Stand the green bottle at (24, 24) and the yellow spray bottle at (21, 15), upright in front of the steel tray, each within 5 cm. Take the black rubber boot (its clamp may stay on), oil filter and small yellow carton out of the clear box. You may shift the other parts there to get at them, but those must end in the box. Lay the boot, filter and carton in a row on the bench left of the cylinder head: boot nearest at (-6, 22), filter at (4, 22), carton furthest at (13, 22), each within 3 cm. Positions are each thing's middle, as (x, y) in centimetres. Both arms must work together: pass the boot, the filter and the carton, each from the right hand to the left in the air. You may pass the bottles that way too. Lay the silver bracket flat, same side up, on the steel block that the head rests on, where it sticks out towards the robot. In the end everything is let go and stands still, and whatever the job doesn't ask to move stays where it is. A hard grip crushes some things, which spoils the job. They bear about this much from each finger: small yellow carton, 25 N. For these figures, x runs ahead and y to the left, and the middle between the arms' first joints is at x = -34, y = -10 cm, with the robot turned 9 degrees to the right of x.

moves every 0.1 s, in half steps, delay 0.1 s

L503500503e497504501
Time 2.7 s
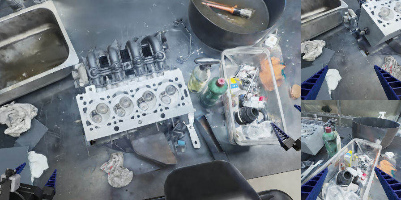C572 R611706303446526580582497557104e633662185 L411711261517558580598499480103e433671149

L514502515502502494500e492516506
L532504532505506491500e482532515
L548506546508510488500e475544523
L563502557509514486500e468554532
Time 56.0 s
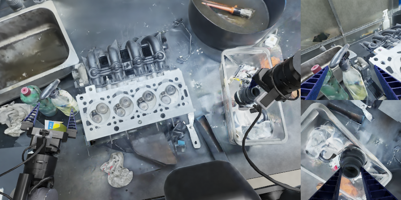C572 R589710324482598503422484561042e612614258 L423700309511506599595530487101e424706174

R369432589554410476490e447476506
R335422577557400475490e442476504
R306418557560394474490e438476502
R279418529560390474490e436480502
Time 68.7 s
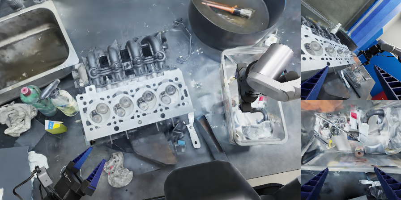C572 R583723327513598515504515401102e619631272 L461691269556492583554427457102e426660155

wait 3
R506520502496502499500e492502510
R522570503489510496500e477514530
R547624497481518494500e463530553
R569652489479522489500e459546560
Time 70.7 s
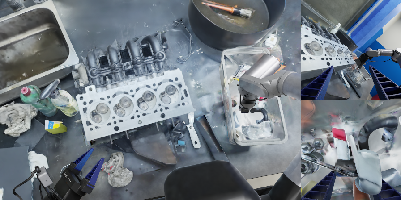C572 R598757327522598498490501400064e609641285 L461691269556492583554427457080e426660155

R499500504500502500486
R499500502500500500486
hold
hold
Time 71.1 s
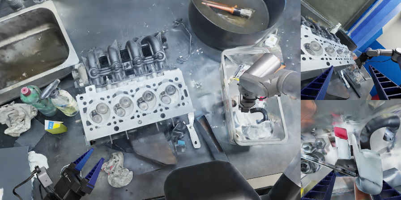C572 R598757327522598498490501401064e609641286 L461691269556492583554427457080e426660155

hold
R491498503
R484496505
R480494504
R482492504
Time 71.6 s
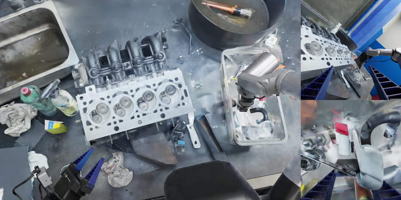C572 R595756328522598498490500401064e608641286 L461691269556492583554427457080e426660155

R484492505
R490492509
R496492511
R498494512
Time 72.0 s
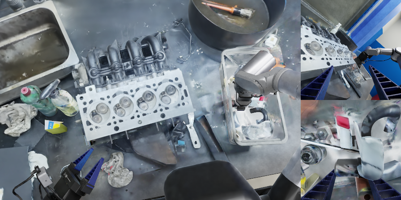C572 R593755329522598498490501401064e606641287 L461691269556492583554427457080e426660155

R499494510
R499494508
R499496508
R500496506
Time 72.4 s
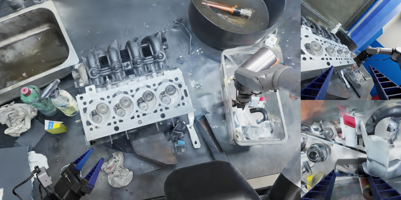C572 R593754331522598499490501401064e606641287 L461691269556492583554427457080e426660155

R498496506
R498496506
R498496506
R500496506
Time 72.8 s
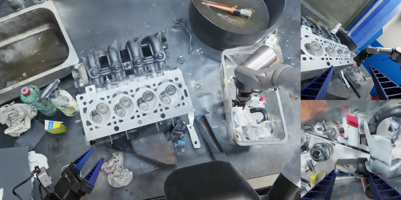C572 R593753332522598499490501401064e605642288 L461691269556492583554427457080e426660155

R498498506
R499498504
R499496504
R500496506
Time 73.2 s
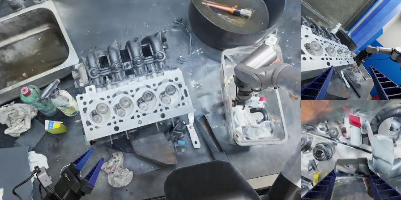C572 R593753333522598498490501401064e605642288 L461691269556492583554427457080e426660155

R500496506
R500496506
R499498504
Re506508500
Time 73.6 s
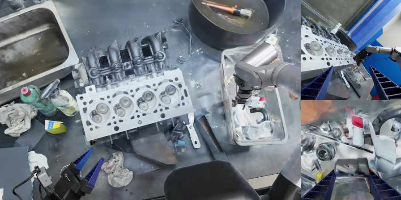C572 R593752335522598499490501401064e605642288 L461691269556492583554427457080e426660155

Re506508500
hold
hold
hold
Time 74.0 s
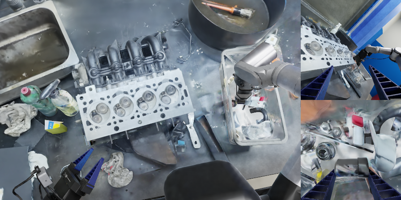C572 R593752335522598498490501401064e606643288 L461691269556492583554427457080e426660155

R499494502e501496498
R499480510507500504490e510486489
R497458522516498510490e523470474
R493440527521496513490e536460461
R484426528525494519490e544458449
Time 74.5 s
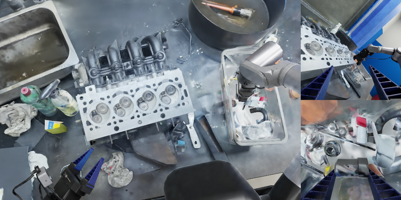C572 R593746337517598506490507401064e609639284 L461691269556492583554427457080e426660155

R472418527529492527490e555460438
R458412520532490532490e562468428
R441408512534488537490e566482423
R421404503535486539490e568498422
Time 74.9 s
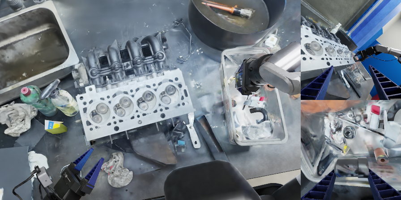C572 R586729343496596527492527404064e620632271 L461691269556492583554427457080e426660155

R404402491534482543490e565516427
R386398481535478547490e562530434
R379396470533476547490e556544445
R375396458532474544490e548554459
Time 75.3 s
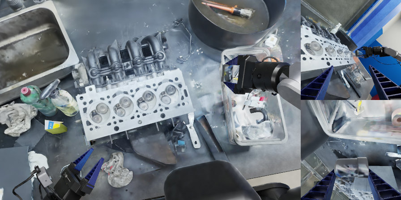C572 R562706340458577548492550414064e635637256 L461691269556492583554427457080e426660155

R380398449530474544490e537558470
R392406445525474538490e528554480
R412420447521478532490e520550492
R425430452518480527490e516546497
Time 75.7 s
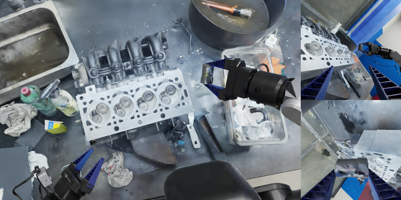C572 R543689332434555551490561421064e641646251 L461691269556492583554427457080e426660155

R454458468509488516490e506526500
R483484488503496505490e502510501
R495496496
R500498500
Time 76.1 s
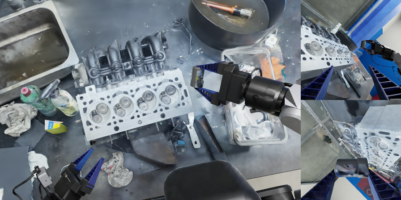C572 R535681326426546549490565425064e642651251 L461691269556492583554427457080e426660155

R500500500
hold
hold
Re503510499
R501500503500502506490e506524500
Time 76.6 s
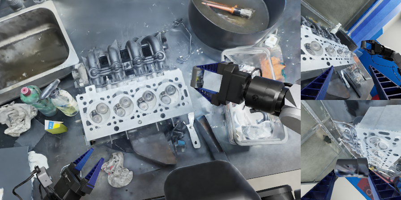C572 R535681326426545549490565425064e643653251 L461691269556492583554427457080e426660155

R503504505499502510490e508544503
R496510507496502511490e505564510
R481514506495500515490e499580521
R460518499494496519490e489594532
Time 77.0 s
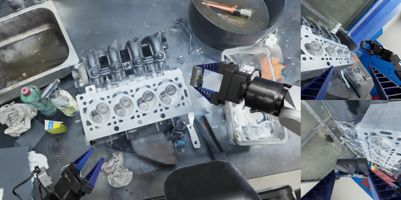C572 R534683327423541550484563424064e643663253 L461691269556492583554427457080e426660155

R436524489492490518490e474602546
R405524475490484516490e454604563
R375520456491478514490e432598576
R350514431494470513490e413586585
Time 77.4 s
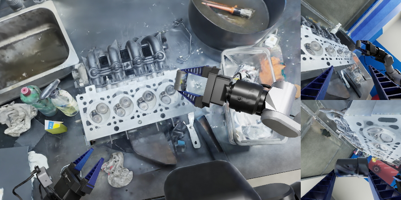C572 R516688323414532539484555418064e633685265 L461691269556492583554427457080e426660155

R335508407497464508490e395570587
R330504384501462503490e378550586
R333500364506460500490e370532579
R350502349511460497490e370514568
